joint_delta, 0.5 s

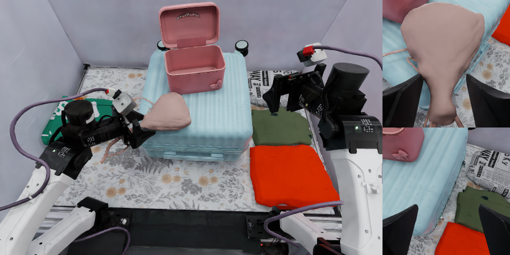R joints 1 64 83 -43 -18 -7, 314 -247 376, 86 32 -39, 35 -94 0, 89. L joints -17 49 50 -20 35 10, 244 135 288, 57 -77 -27, -80 -60 3, 63. Camera -97 -3 847, 51 0 -86, 3 -100 1

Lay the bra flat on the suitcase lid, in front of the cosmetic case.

R500500500500500500501 L339615534653407455459
